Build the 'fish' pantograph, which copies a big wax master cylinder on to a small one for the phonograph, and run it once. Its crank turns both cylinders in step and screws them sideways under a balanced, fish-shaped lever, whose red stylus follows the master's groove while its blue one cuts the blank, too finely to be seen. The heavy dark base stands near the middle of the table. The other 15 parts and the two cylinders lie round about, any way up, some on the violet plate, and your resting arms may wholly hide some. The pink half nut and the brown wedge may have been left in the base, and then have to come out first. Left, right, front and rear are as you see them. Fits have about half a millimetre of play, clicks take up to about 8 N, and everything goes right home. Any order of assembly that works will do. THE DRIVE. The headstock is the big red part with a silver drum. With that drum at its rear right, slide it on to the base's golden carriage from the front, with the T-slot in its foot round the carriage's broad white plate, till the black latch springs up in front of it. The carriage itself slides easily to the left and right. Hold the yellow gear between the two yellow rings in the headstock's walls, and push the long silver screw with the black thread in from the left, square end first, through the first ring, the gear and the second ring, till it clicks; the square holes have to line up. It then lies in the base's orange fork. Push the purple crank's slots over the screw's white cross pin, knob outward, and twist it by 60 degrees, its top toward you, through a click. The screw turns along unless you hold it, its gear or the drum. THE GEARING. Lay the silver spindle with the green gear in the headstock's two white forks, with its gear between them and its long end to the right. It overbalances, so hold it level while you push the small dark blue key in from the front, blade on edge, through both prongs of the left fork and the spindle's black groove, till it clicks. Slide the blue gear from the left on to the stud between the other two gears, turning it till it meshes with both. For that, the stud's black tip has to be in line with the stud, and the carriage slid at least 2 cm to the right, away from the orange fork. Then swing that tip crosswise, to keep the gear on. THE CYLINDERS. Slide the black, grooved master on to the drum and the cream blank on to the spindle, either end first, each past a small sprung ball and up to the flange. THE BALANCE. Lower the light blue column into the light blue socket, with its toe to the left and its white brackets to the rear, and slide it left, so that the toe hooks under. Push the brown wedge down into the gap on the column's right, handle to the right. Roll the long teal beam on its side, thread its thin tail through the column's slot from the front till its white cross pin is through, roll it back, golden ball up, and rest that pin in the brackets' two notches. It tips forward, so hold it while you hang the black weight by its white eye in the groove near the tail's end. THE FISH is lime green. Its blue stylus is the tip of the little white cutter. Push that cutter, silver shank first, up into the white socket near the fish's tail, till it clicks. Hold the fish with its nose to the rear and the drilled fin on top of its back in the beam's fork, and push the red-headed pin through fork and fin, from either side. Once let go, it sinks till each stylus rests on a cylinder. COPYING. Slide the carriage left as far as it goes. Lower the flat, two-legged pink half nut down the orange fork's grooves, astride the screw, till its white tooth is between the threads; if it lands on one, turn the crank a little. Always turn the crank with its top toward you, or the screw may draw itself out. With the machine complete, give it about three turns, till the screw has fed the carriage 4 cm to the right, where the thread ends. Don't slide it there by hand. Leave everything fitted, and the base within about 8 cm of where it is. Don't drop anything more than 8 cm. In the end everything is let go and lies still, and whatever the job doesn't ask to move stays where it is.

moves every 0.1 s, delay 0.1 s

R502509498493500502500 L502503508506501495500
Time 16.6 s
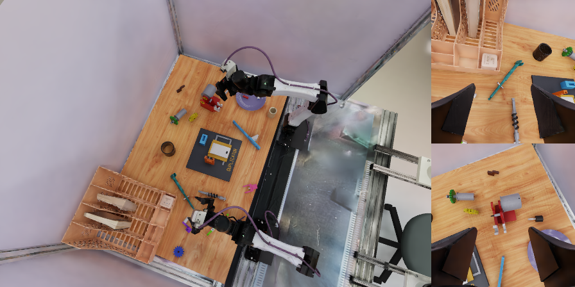C573 R509769408431550552563507578085 L477777267411525537531475592085

R503517496485500504500 L504505515513501489500
R505524493478500506500 L506507521518501484500
R506520493475502509500 L508505527521502482500
R506513491473502511500 L510500531523503482500
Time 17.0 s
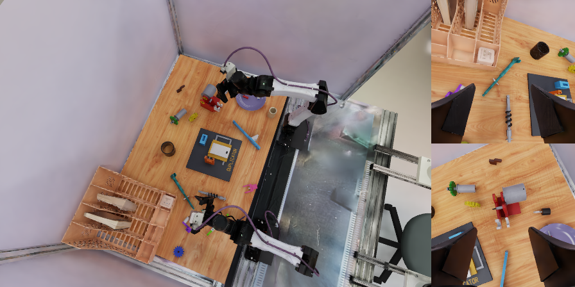C573 R510777406432558545563515576085 L477781269413532538526465590085

R504509488473502513500 L511493532525503483500
R503507487472502513500 L510487531525502483500
R503508486472503512500 L510485532525501482500
R503505485472503512500 L510485532525501481500
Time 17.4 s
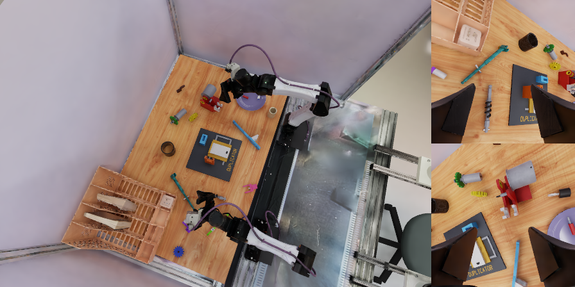C573 R514784404430564532564537567085 L480785275420540544516444581085

R504503485472503512500 L511486531524501481500
R505501485472503512500 L511487528522500482500
R505500485473503512500 L510486526520500483500
R504498485474503511500 L509484523518500486500
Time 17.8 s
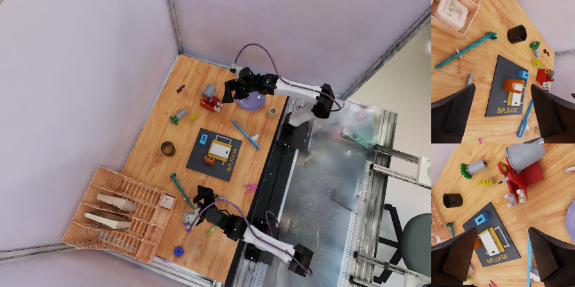C573 R517789401428567518565556551085 L482786281427547550501428569085

R503496486476503510500 L506483520515501489500
R502493489480502509500 L505483516512501492500
R501492490483502508500 L504482514509502496500
R502492491485501508500 L503481512506503499500
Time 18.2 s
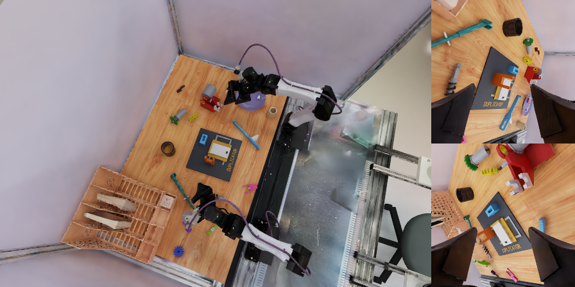C573 R520791397426566507564569534085 L484787285432550553489421561085

R502492492487501507500 L502481510505503501500
R503493493487502507500 L501481509504503502500
R503492494487502507500 L501482509504503502500
R501492495490501506500 L501483509503503502500
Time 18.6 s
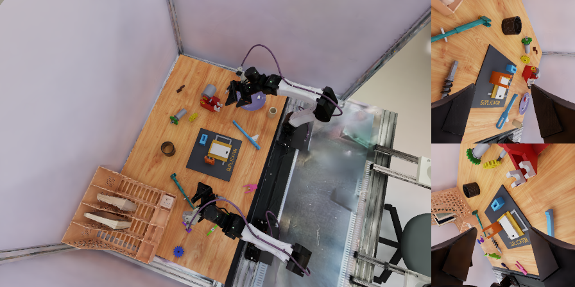C573 R521792395424565500563574524085 L484786285432550554488420559085

R499491497494501506500 L500485507503503502500
R497490499497500505500 L500491504502502501500
R498491500498500505500 L501498502
R498492500499500504500 L500501500
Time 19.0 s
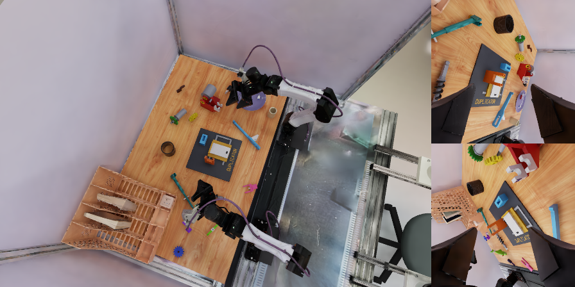C573 R522792394423564497562576518085 L484782287433547557491418557085

R498492501499500504500
R498493501500500504500
R499495501
R500498500
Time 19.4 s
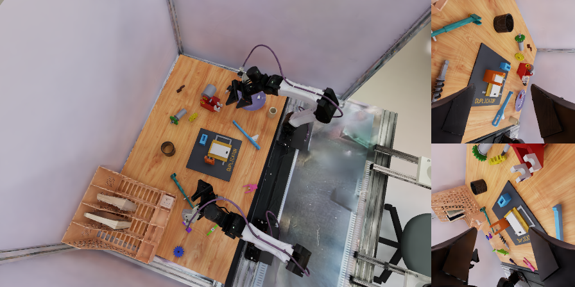C573 R521790394421561496560578517085 L485782288433548557490418557085

hold
hold
hold
hold
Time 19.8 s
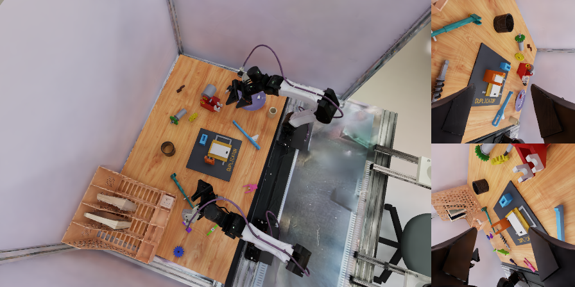C573 R521790394420560496559579517085 L485782288433548557490418557085

R501514493500497492460
R501527485500495485460
R504538478501492478460
R506543475502490475478
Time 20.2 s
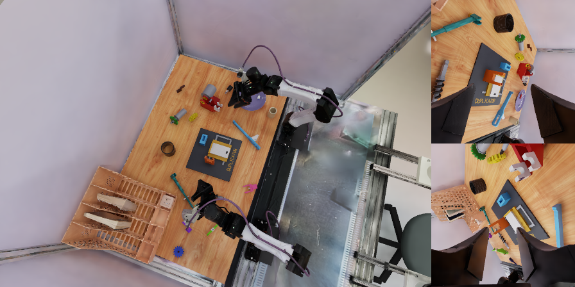C573 R521793392424564494563576517044 L485782288433548557490418557085

R510538477505489475483
R513534480507489476494
R516531481509489476500
R519531481509488475500
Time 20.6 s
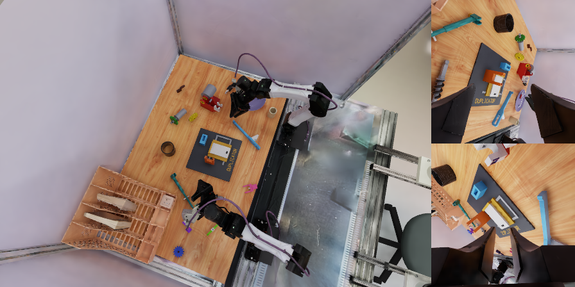C573 R524805384441579486576561525025 L485782288433548557490418557085

R522529482510487475500
R524528484510487475500
R527526486511486475500
R528523487511485475500
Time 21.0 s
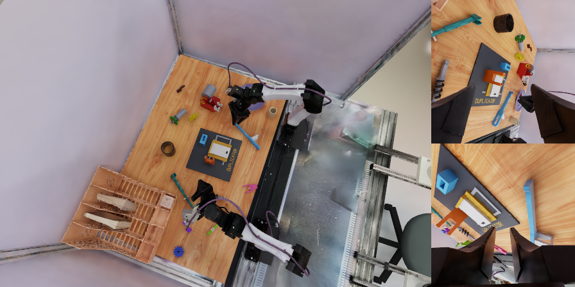C573 R528814377461591485582542538025 L485782288433548557490418557085

R522515493509489481500
R522512495509489483500
R522510496509490484500
R521509495509489484500
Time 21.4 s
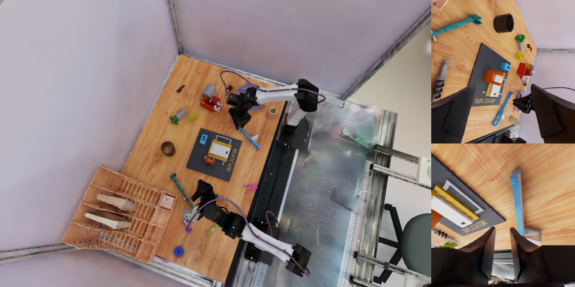C573 R533820374477596486583527548025 L485782288433548557490418557085

R520508495508489484500
R519506498508490486500
R518504500508491487500
R517503500507492488500
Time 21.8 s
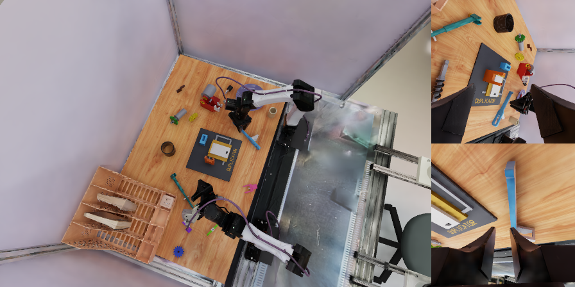C573 R537823371487599489581517556025 L485782288433548557490418557085

R516502500507492488500
R516502500507492488500
R516501500507492489500
R514500501506493490500
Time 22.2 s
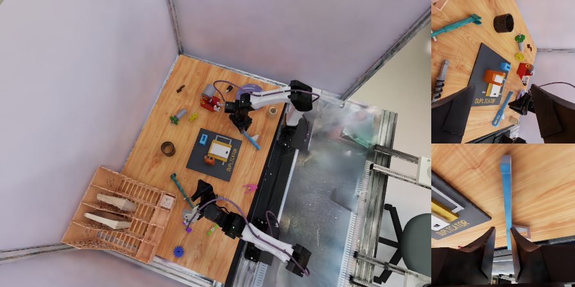C573 R539824371494599491579510560025 L485782288433548557490418557085

R512499502505495492500
R510498503505496493500
R509497503505496494500
R509497503505496494500
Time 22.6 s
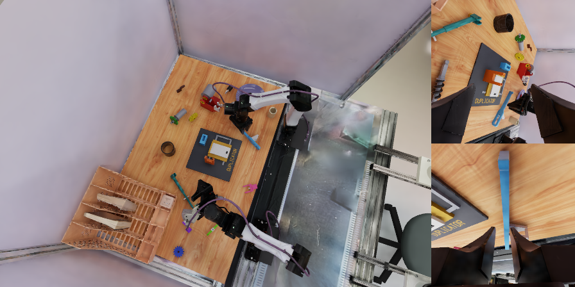C573 R540825370496600492578508562025 L485782288433548557490418557085

R509497502504496494500
R508498502503497494500
R507499502502498495500
R506500502502499496500
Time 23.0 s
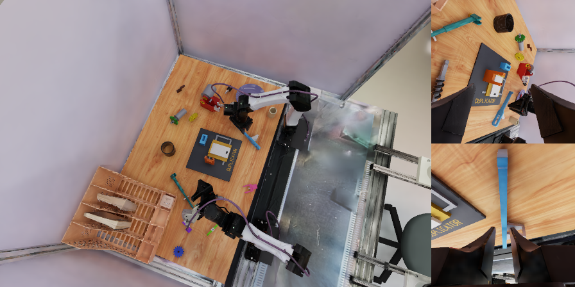C573 R541824371499600495577504564025 L485782288433548557490418557085

R504500501
hold
hold
hold
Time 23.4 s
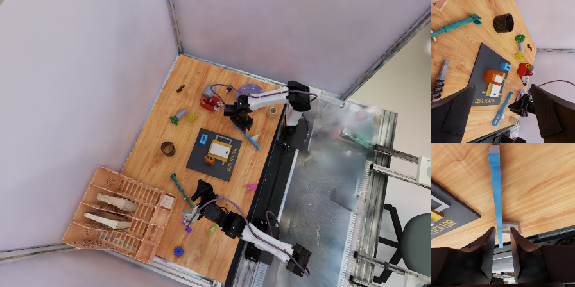C573 R543824371503600497576500565025 L485782288433548557490418557085

R498500499
R498500499
R498500499
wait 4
R501508496
R503514493
R505518492500499501500
R509521493
R509520495
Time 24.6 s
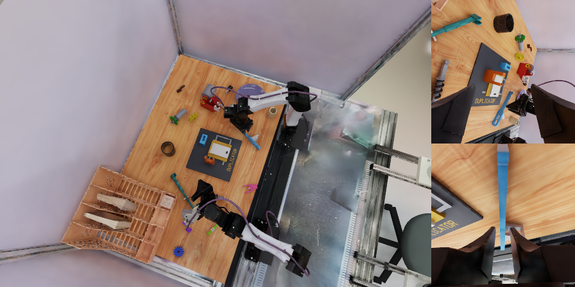C573 R543826369501600497575501567025 L485782288433548557490418557085

R507518496
R506515497
R506514498
R507514498
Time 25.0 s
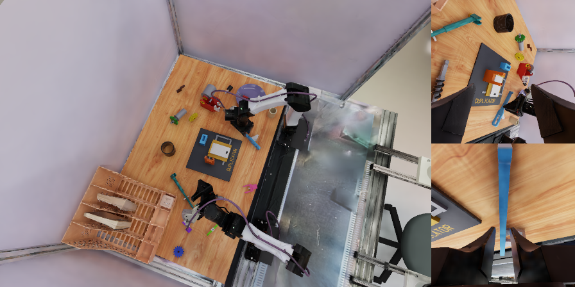C573 R543829368500600497574502567025 L485782288433548557490418557085

R508516498
R509515497
R508512498
R507509499
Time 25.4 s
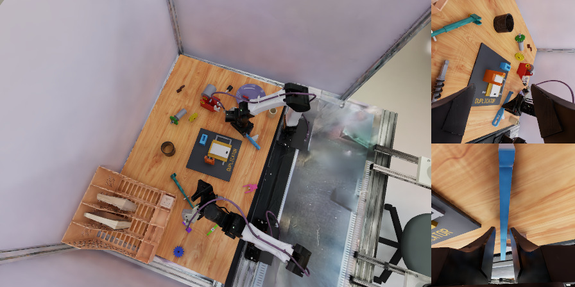C573 R543832367500600497574502567025 L485782288433548557490418557085

R507507500
R508507500
R509507500500502497500
R508506500
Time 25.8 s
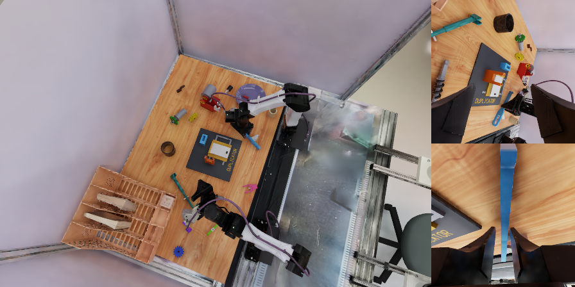C573 R544833367500600497575502567025 L485782288433548557490418557085

R504504500
R502502500
hold
hold
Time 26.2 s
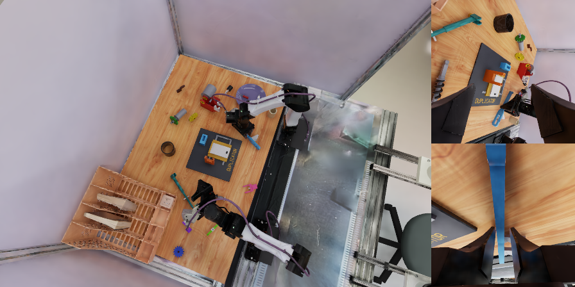C573 R545834367502600497576501566025 L485782288433548557490418557085

R500499500500500500475
R500499500500500500475
R500499500500500500485
R500499500500500500491
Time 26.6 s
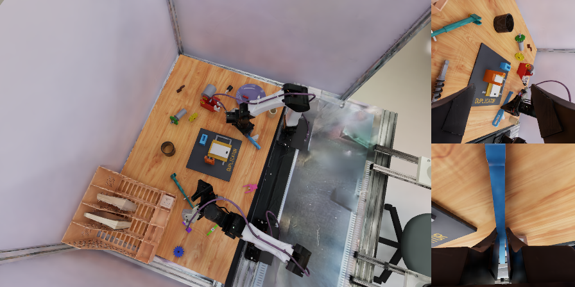C573 R545834367502600497576501565010 L485782288433548557490418557085

R500499500500499500491
R500499500500500500491
R500493500
R500486500
R500473500
R499460500
R497462500
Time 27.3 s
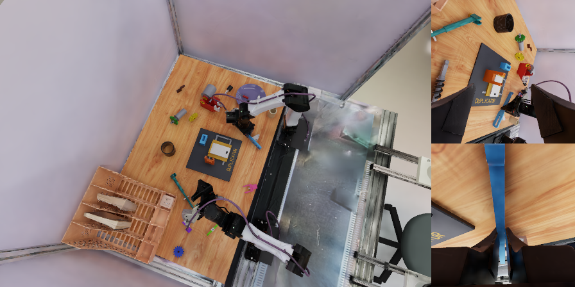C573 R546832367504600497576499565010 L485782288433548557490418557085

R498472500
R502484500
R502491500
R500491500
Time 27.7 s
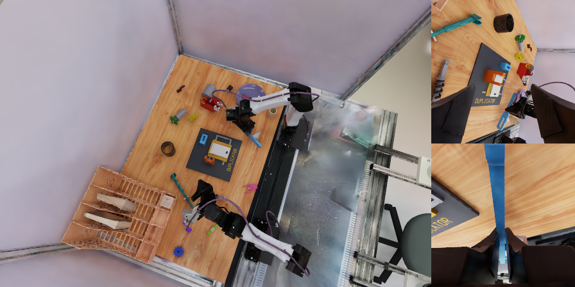C573 R546826367503600497576500565010 L485782288433548557490418557085

R498491500
R497492500
R496493500
R497495500
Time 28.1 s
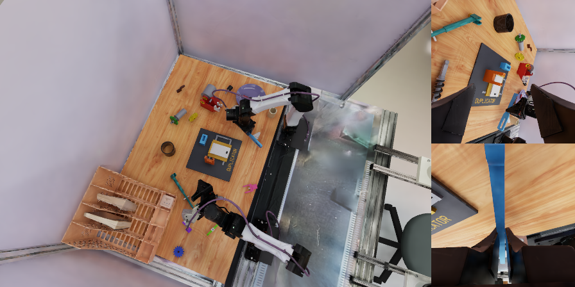C573 R546825367503600497576499565010 L485782288433548557490418557085

R499498500
hold
hold
hold
L505504505494505504468
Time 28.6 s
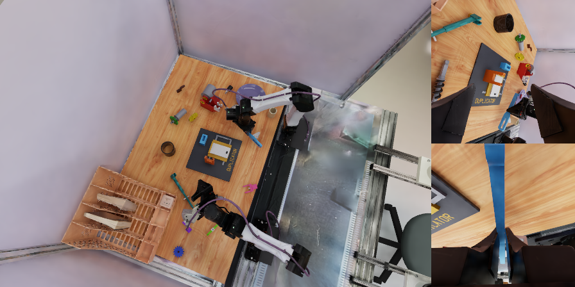C573 R545824367502600497576500565010 L485782288433548557490418557085

L510509511488510507468
L515513515484514510477
L518515517481517511500
L516516514480516511500
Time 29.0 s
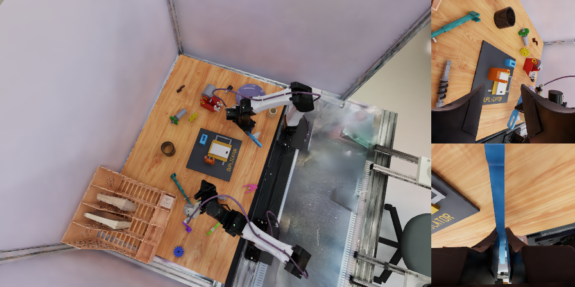C573 R545824367502600497576500565010 L488784291436549559501424564053

L516517512479516512500
L515516511479516513500
L515513511480517514500
L514512510480517514500
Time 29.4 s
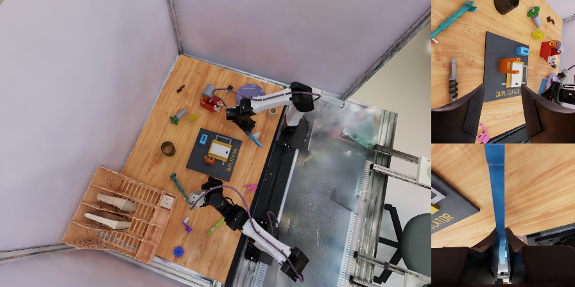C573 R545824367502600497576500565010 L494789295441553560521438575053

L514511509480517514500
L514510509481517514500
L514508508481518515500
L513506508482518515500
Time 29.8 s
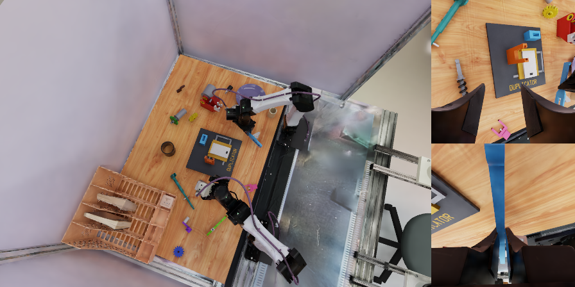C573 R545824367502600497576500565010 L499793299445557561542456579053

L513505508482518516500
L513504508483518516500
L513504508483518516500
L512503507483518516500
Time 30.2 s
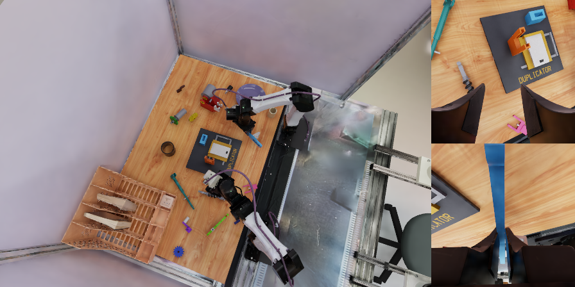C573 R545824367502600497576500565010 L504796301448560561562477575053

L512503507483518516500
L512501506483518516500
L512501506484518516500
L512500506484518516500
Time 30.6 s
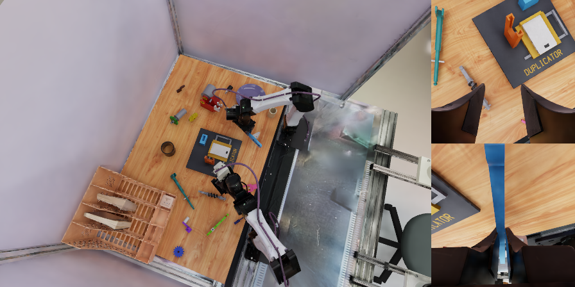C573 R545824367502600497576501565010 L509798303451563561577498563053

L512500506484518517500
L512499506484518517500
L512499505485518517500
L512498505485518517500
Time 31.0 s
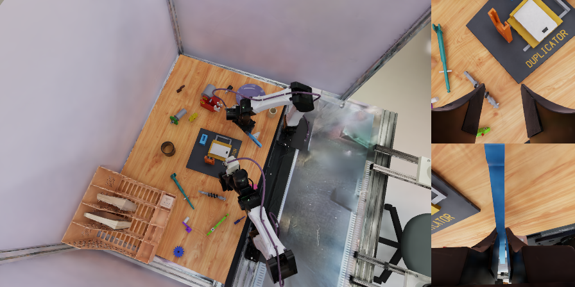C573 R545824367502600497576501565010 L514800305454565561587519546053

L512498505486518517500
L512498505485518517500
L512497505486518517500
L512496505486518517500
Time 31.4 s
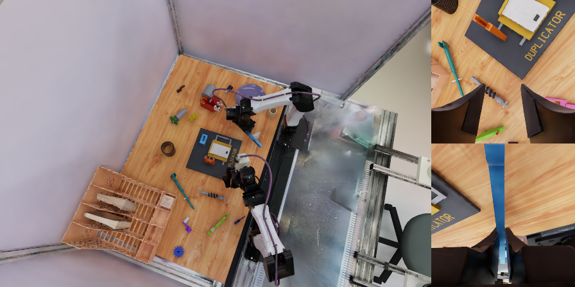C573 R545824367502600497576501565010 L519800307456566561589537525053

L512495505486518518500
L513495505486518518500
L513494506486518518500
R494496490496493504491 L513494505487518518500
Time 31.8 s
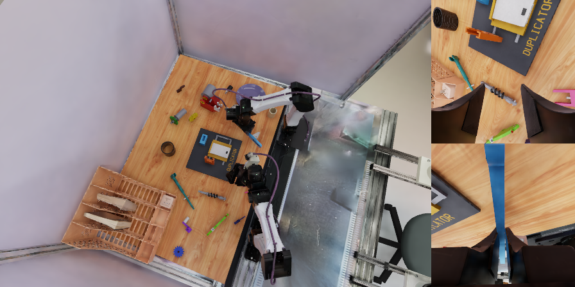C573 R545824367502600497576501565010 L524800308457567561585553501053

R487492480492487507491 L513493505487518518500
R481487470489481510491 L513493505487519519500
R477482464486478513491 L514493505487519519500
R474479461485476515491 L514493505487518519500
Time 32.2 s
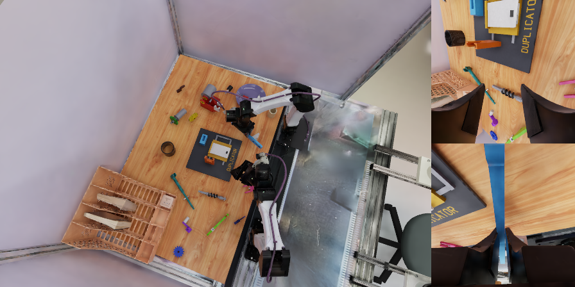C573 R543823363499600493569506572010 L528800310458567561573565478053

R476479460484476515491 L515492505488518519500
R478478459484475515491 L515491505488518519500
R479476459484475515491 L515491504488518519500
R480474458484475516491 L516491504488518520500
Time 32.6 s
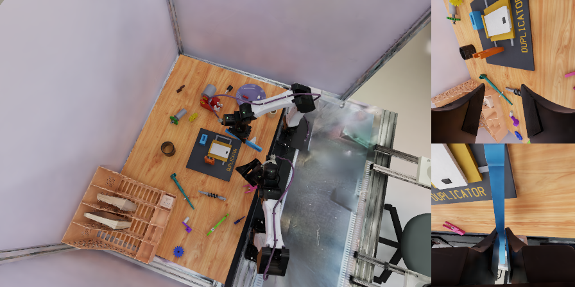C573 R539818353491597480550522584010 L534799311459567562555572458053

R481474458484475516491 L516491504489518520500
R483473457484475516491 L517491504489518520500
R484472457484475516491 L517491504489518521500
R486471457484475517491 L517491504489517521500
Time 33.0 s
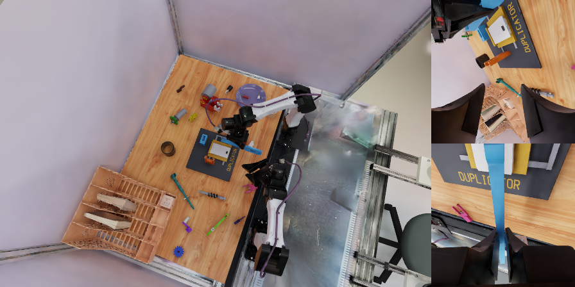C573 R535813343485593466527537589010 L540797313460566563531575442053

R487470457483474517491 L518491503489517521500
R489470457483474517491 L516490503491515519500
R490467456483474518491 L514490502492514518500
R492468457483475518491 L511491501493512516500
